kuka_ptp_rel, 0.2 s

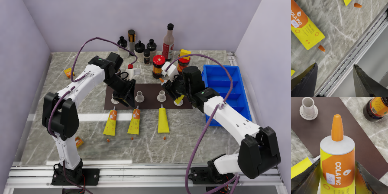R joints 24 78 57 -12 -15 -25, 351 -110 189, 63 58 -52, 76 -61 25, 41. L joints -24 108 95 -68 39 3, 280 64 162, -15 -62 -77, -47 -64 61, 48. Camera -181 1 957, 53 -1 -85, -1 -100 0

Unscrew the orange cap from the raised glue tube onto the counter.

R: PTP_REL {A1 7.50, A2 1.71, A3 -0.63, A4 0.41, A5 0.86, A6 -1.05}
R: GRIP(0.0)
L: PTP_REL {A1 2.14, A2 2.00, A3 6.42, A4 -1.96, A5 4.92, A6 1.78}
L: GRIP(48.1)
